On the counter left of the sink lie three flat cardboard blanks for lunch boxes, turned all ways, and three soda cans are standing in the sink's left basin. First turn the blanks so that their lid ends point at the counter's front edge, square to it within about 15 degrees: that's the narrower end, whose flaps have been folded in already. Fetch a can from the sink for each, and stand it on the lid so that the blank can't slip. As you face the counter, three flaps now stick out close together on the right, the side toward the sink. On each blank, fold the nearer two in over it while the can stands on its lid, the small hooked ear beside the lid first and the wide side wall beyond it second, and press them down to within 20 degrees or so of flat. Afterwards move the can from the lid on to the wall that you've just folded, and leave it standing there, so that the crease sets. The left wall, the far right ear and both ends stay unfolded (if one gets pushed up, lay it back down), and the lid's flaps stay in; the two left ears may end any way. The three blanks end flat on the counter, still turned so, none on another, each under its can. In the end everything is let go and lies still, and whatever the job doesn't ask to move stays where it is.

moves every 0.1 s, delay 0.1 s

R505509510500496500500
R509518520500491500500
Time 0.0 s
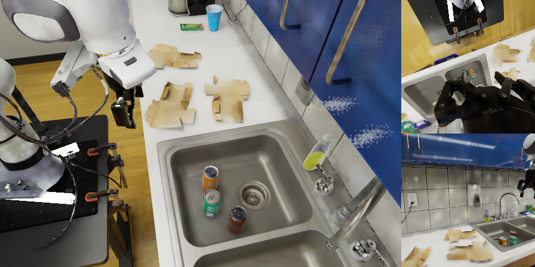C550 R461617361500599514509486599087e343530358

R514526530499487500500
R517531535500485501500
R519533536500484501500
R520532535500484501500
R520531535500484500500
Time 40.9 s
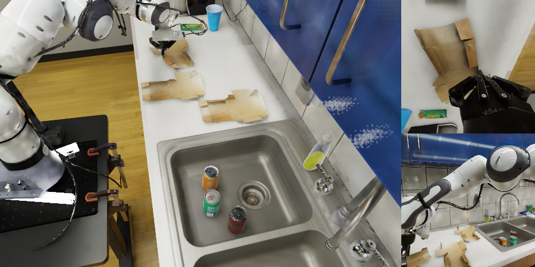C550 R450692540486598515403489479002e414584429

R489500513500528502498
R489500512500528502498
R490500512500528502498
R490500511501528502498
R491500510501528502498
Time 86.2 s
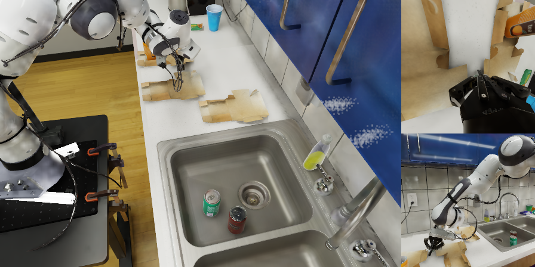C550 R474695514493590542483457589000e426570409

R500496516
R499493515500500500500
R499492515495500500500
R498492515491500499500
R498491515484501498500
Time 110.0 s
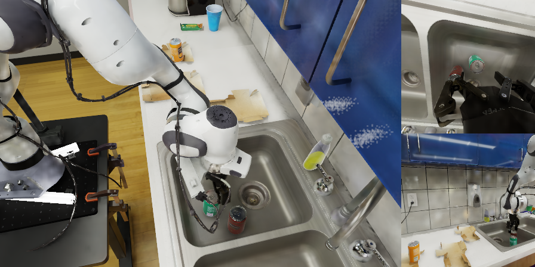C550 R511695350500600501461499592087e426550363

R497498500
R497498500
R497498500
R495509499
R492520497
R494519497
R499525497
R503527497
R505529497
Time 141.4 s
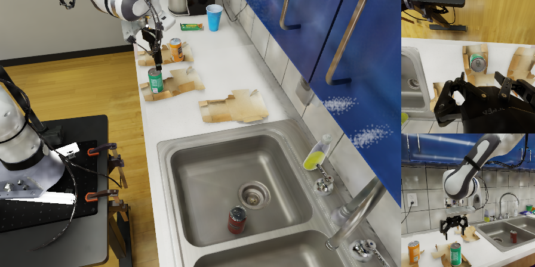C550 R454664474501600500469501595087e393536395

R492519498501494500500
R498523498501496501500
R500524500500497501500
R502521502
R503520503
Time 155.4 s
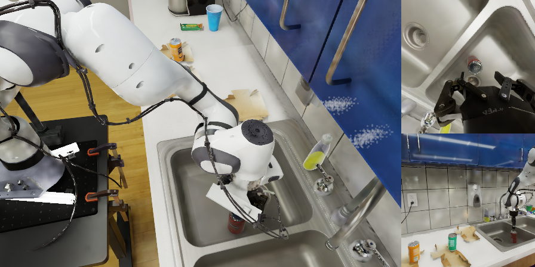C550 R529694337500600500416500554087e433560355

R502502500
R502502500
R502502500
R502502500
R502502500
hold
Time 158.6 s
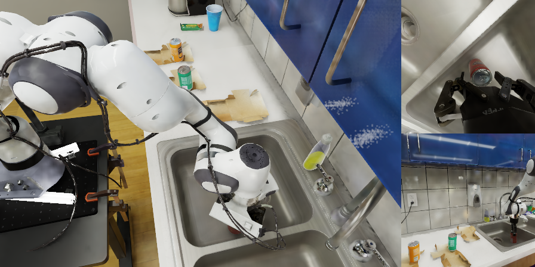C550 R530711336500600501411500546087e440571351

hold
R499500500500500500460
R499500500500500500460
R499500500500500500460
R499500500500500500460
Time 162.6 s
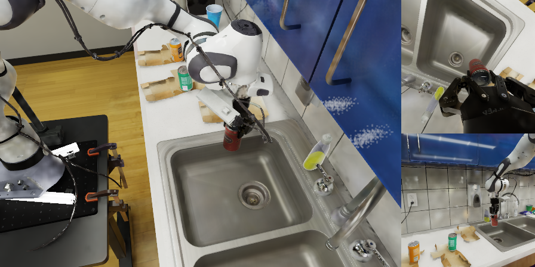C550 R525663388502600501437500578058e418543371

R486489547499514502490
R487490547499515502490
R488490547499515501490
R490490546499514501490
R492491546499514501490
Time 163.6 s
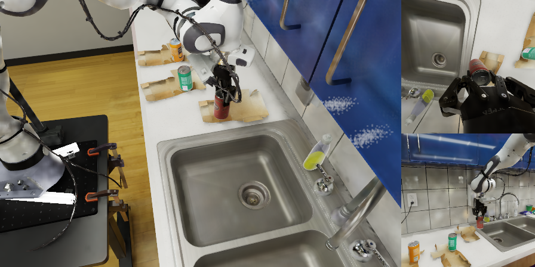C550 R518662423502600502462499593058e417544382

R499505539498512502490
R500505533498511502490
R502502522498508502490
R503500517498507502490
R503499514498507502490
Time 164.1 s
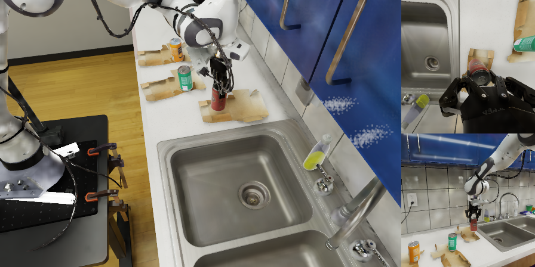C550 R516665435502600502472499596058e418547387

R502499514498507502490
R501499514498506502490
R500499514498505501490
R500499513498505501490
R500499512498505501490
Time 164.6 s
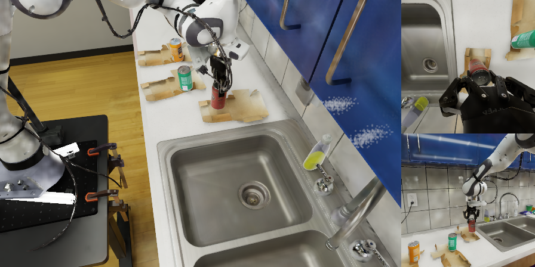C550 R516667439502600502476499597058e420549389

R501498512498505501490
R502497509498504501490
R503496507498504501490
R503495504498503501490
R503495503498503501490
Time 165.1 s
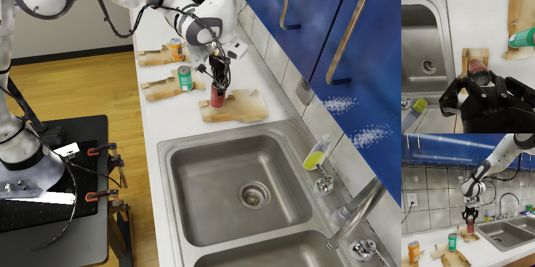C550 R516668442501600502479499598058e420550390

R502495503498503501490
R502495503498503501490
R501495502
R501497502
hold
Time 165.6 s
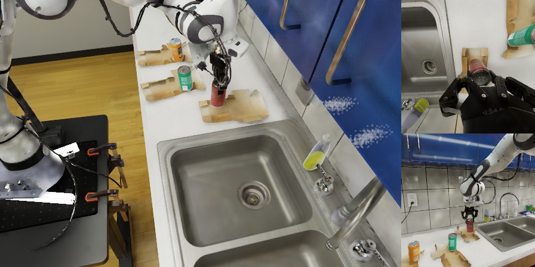C550 R516667443501600501481500598058e420550391

hold
hold
hold
hold
hold
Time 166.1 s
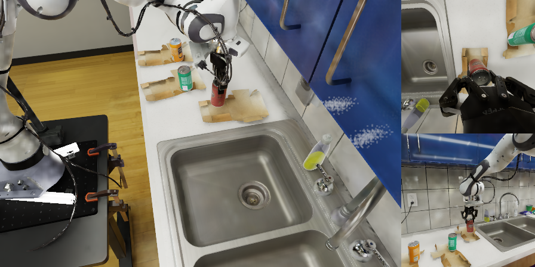C550 R516667443501600500482500598058e421551392

hold
R499508499
R498515499
R498517499
R499519500
R501518501
R502515501
R502512501
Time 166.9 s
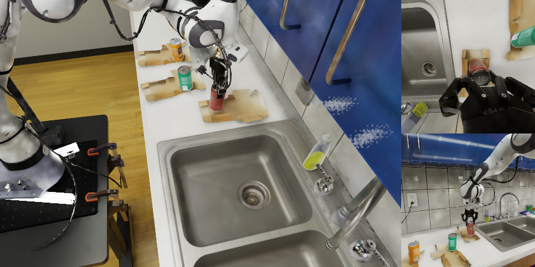C550 R515673442499600499481501598058e422553392

R502511501
R502510501
R502510501
R502509501
R502508501
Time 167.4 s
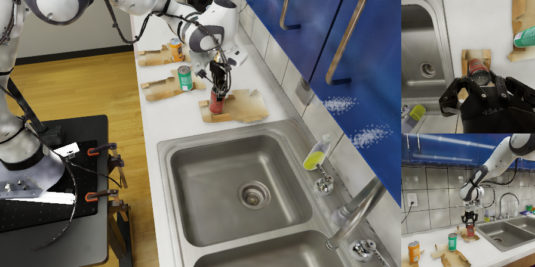C550 R515676442499600499481501598058e423554393

R502506501
R502504500
R502502500
R502501501
R502501501
R502501501
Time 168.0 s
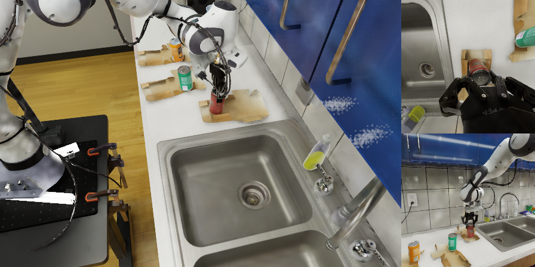C550 R515678442499600499481501598058e424555393

R501502500501500498530
R499502499501500499530
R498502499500500500530
R497501498500500500522
R497501498500500500514
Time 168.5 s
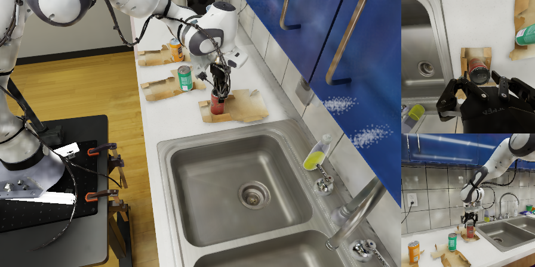C550 R517678443501600500481500598078e424555393

R497501499500500500505
R497500499
R498498499
R499498499
R499497500
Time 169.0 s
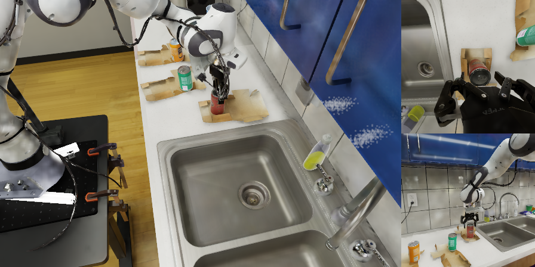C550 R516679443501600500481500598087e424555393

R499498500
hold
hold
hold
hold
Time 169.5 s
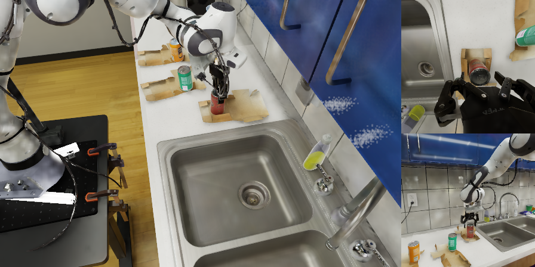C550 R516678443501600500481500598087e424554393

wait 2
R507488501
R514476502
R525471500501499502500
R533471498502498504500
R540481493504497505500
R545493490507496507500
R542509484509495508460
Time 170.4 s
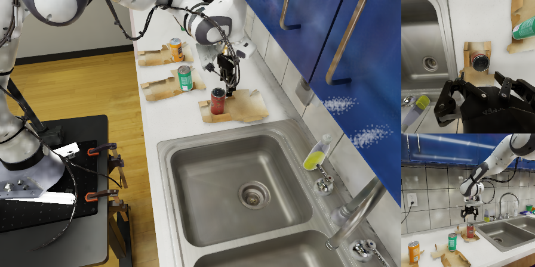C550 R524667441501600501481499598087e425555391

R538520480510495509460
R530526476510495508460
R524527475511495508460
R519527474511495508460
R517525474511495508460
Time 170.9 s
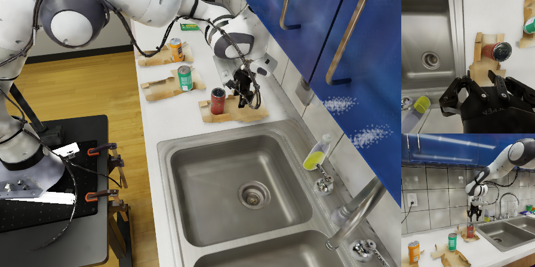C550 R535672428494600508478491597052e433563386

R514528476511495507460
R512532479510495506461
R507539486509496505470
R504543493507497504479
R503538501507498502488
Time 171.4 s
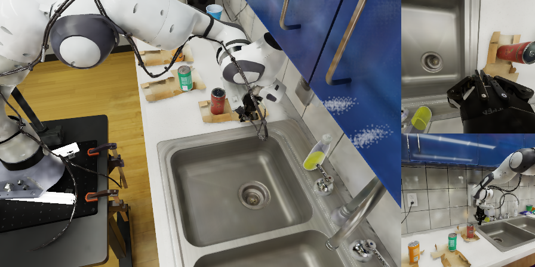C550 R537683416488598514475483595007e438569380

R504532507507499501500
R506524510508499500500
R507518509509499500500
R507514509509499501500
R507512508509499501500
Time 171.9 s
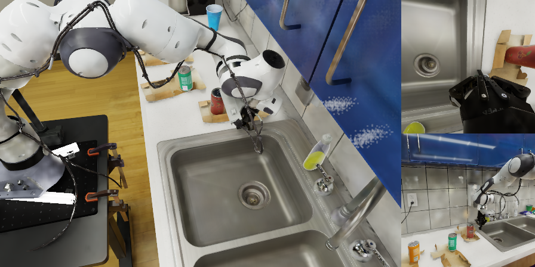C550 R536693416486598517475480595000e441574379

R508510510509499501500
R508508511509500500500
R508507514508500500500
R507506516508500500500
R506505517508499500500
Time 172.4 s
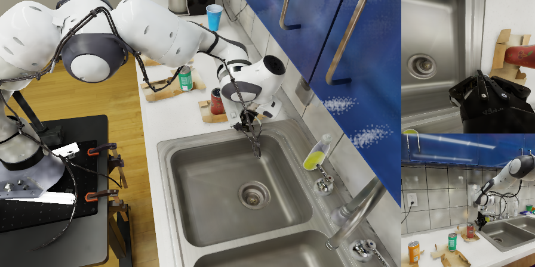C550 R535694418485597521475476594000e442575378

R506505518509499500500
R507506516508500500500
R507507515507500500500
R508505515505500500500
R508502516504500499500
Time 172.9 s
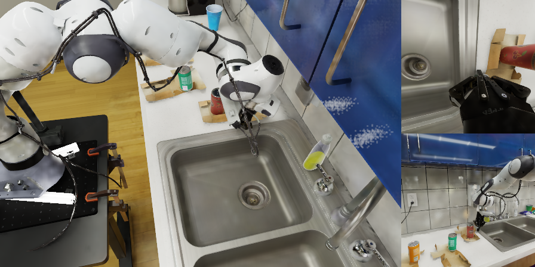C550 R534695422484596524475473593000e442576378

R508499517500500499500
R507497518495500498500
R506496518490500497500
R505496516487500497500
R504496516485500497500
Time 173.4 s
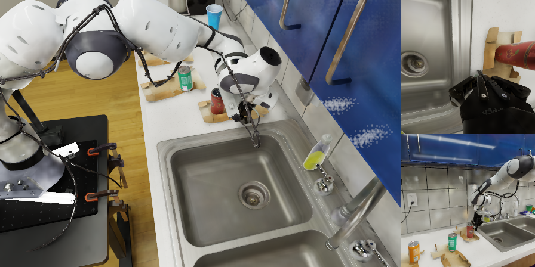C550 R535693427486597519474478594000e441576382

R503496515484500497500
R501499514485500498500
R500503513487500499500
R501509510491500500500
R503514507495501501500
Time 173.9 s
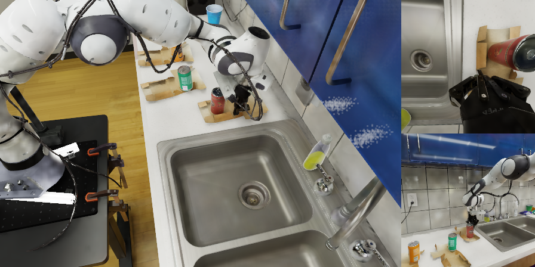C550 R534692434491600502472495596000e438576392

R504518503
R505519500
R506517499
R506515500
R506513500
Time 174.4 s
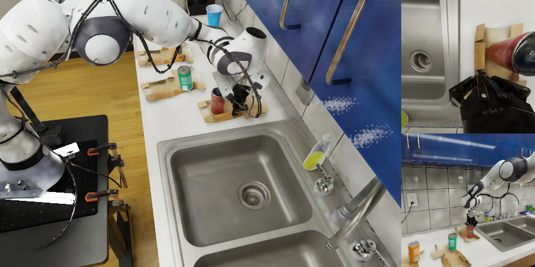C550 R533695435491600498472499596000e439579394

R505511500
R505510500
R505509500
R506494499500501500500
R507479498500502499500
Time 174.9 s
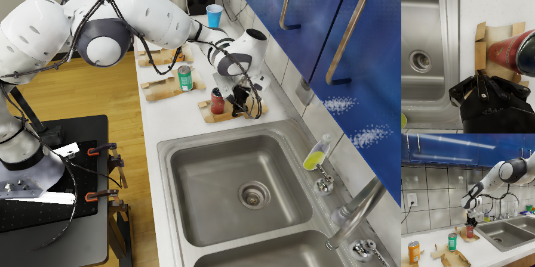C550 R534696435491600498472499596000e439579394

R515475490504503497500
R520474483508504497500
R523480475512505496500
R523488472516504496500
R520496474517503497500
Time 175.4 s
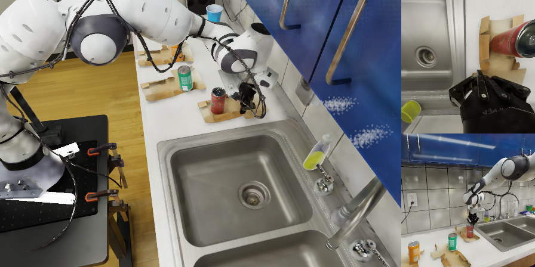C550 R541688431497600504477496597000e439576391

R516501479516502498500
R513502486514501498500
R508502495510500499500
R506502498509499499500
R506502500508499499500
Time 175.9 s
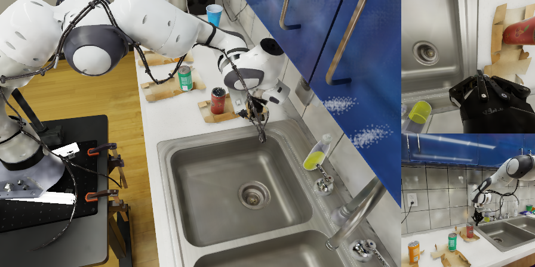C550 R548687421501599517480484597000e441575382

R507503499508500499500
R507503497508500499500
R508504497508500499500
R508505497508499499500
R508505497508499499500
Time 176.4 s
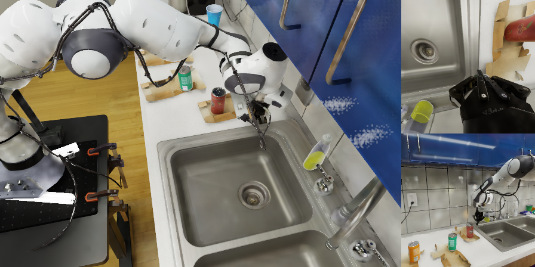C550 R550686419503598521481480596000e441575379

R507506499508499499500
R506506501507499499500
R504506503506499499500
R503506504505499500500
R503506505504499500500
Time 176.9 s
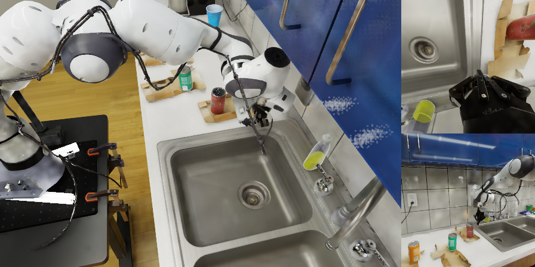C550 R551686417504597524481477595000e442575377

R503505504504499500500
R504505503504499500500
R504503501
R504502501
R504500501
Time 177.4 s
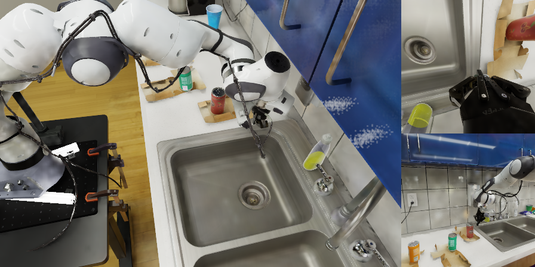C550 R551688418503596528480473594000e442576376

R503499502
R502499502
hold
hold
hold
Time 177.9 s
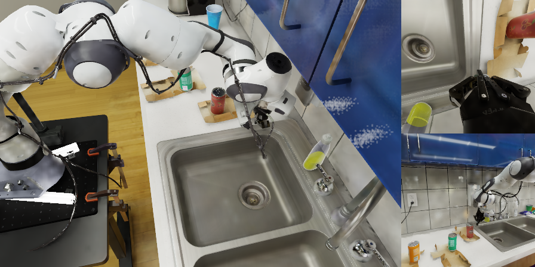C550 R552688419504596529480473594000e443577376

R498500500
R498500500
R498500500
R498500499
R498500499
R498500498
R499500498
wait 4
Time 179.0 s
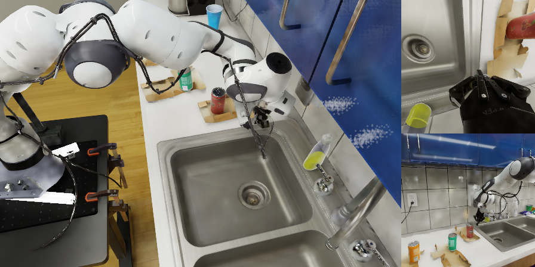C550 R552688419503596529480473594000e443577376

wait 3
R503502506501498497500
R507506511503495494500
R510509516504492490500
R513512520506490488500
R509516517507492491500
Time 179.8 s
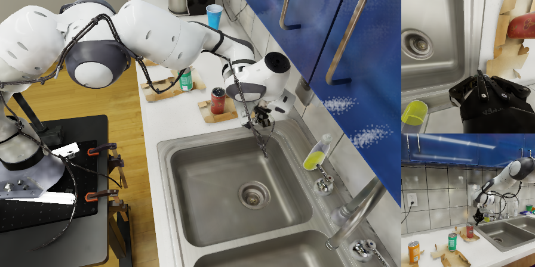C550 R554688421506595529474473593000e443578377

R505519511508495495500
R504516506508497497500
R505513505508499498500
R505508507508499498500
R505504511509499498500
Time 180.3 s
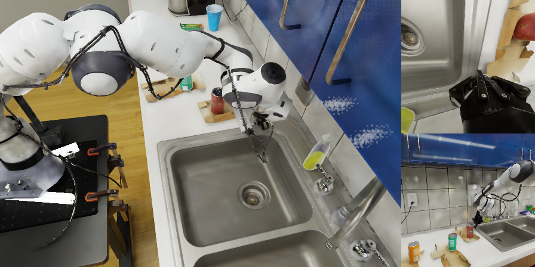C550 R553694424507593535469469590000e445582376

R504503514511499499500
R503503515512499500500
R503503515512499500500
R502502514511499501500
R501498514509499500500
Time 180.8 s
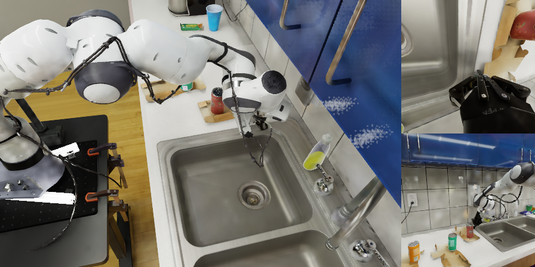C550 R553696428505590544468460586000e446584373

R501494513506500500500
R501490512504500499500
R500487512502500499500
R499485511497500499500
R498484511493500499500
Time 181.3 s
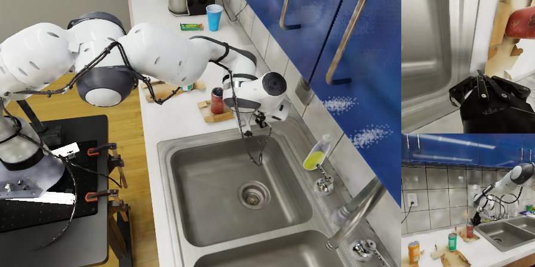C550 R553695432505588548468456584000e446585374

R496483513486501498500
R494484513480502497500
R493486514477502496500
R492489515476503496500
R491495513477503496500
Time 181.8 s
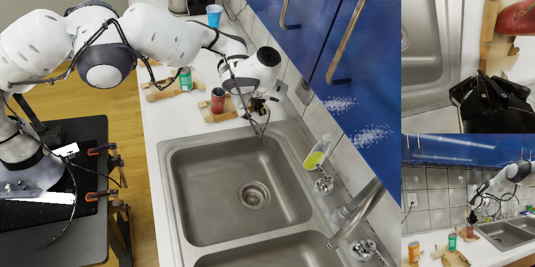C550 R552690438508595531467473590000e443582383

R491501511478503496500
R493507508483503497500
R495511506487502497500
R498514503492502499500
R500518501495501501500
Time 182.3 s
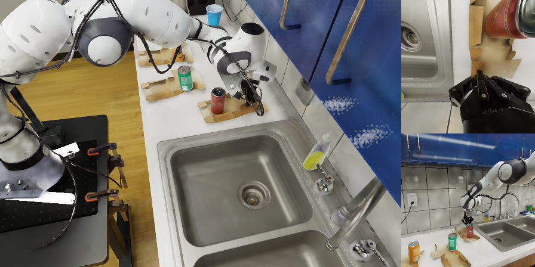C550 R548691445512599509468495595000e439581396

R502518500497501501500
R504517500
R504515500
R503513501
R503510500
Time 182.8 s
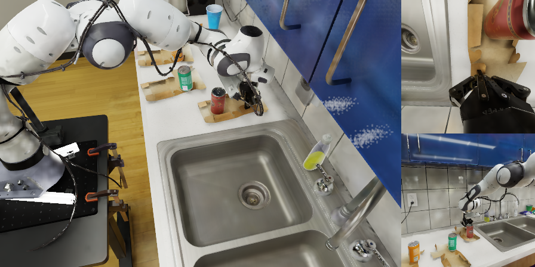C550 R547695446511599506468498595000e439584398

R503507500
R503506499
R503505499
R502486499499499498500
R502466499500497498500
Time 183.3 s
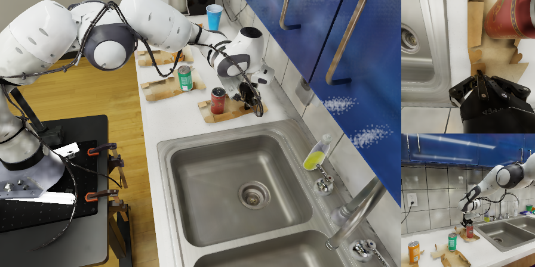C550 R547696446511599506468498595000e439585398

R497453500500496498540
R490445500500496499540
R482446498500495500540
R475450497500494501540
R468456496500493501540
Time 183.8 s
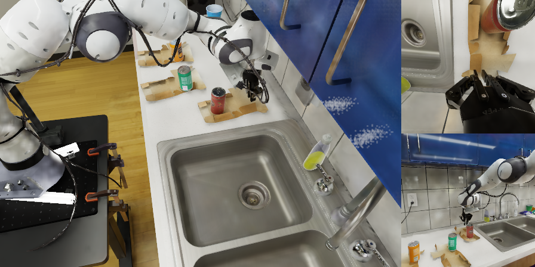C550 R550681447515599506466499594024e437578397

R462460496500493501540
R455466496500493501540
R449471496500492500540
R447478496501492499534
R449484495501493499525
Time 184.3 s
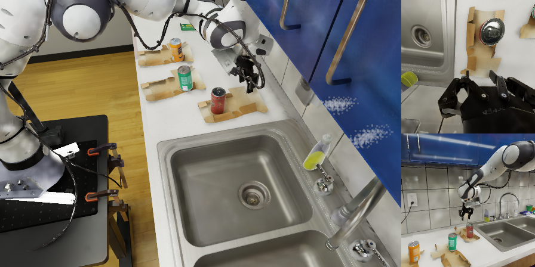C550 R543669447515599506463500593062e431565396

R453488494501494499516
R464492494501495499508
R469493495501495499500
R473493496501495498500
R475494497501495498500
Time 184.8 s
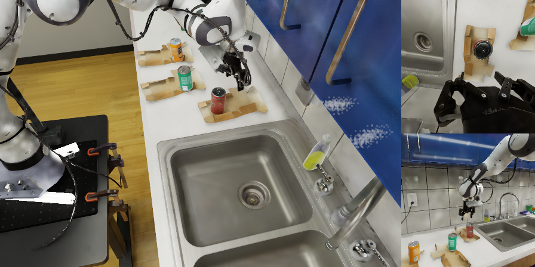C550 R531665446514599506459500591087e424555393

R476493498501495498500
R477493499501495498500
R478493499501496498500
R479493499501496498500
R481494498501496498500
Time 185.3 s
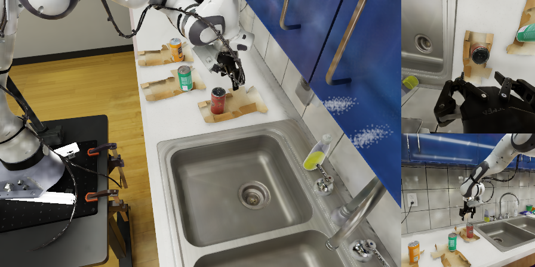C550 R527665446515599506458500591087e421551393

R484495498501496499500
R487495498501497499500
R489496499502497499500
R489496499502497498500
R490496500502497498500
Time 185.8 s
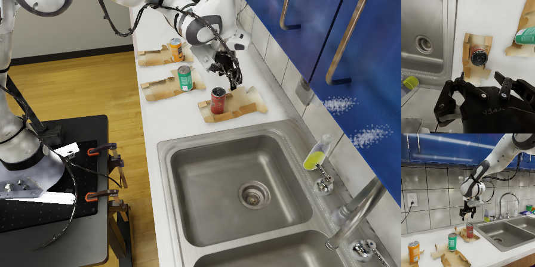C550 R525664446515599507457500590087e419550392

R490497499501497499500
R491498498
R495500497
R498501497
R501502499
